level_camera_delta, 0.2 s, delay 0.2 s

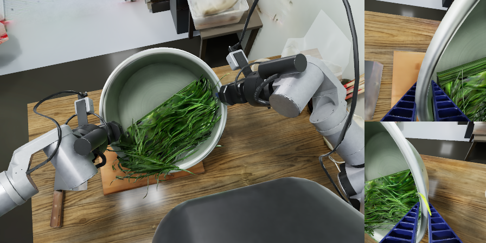R 114 705 347, -47 79 40, 84 27 47, 17. L -220 762 251, 4 85 53, 95 -18 23, 24. Camera 922, 0 94 34, 100 0 0

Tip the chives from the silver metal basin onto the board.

R453487529513492500483 L465498511512492500476
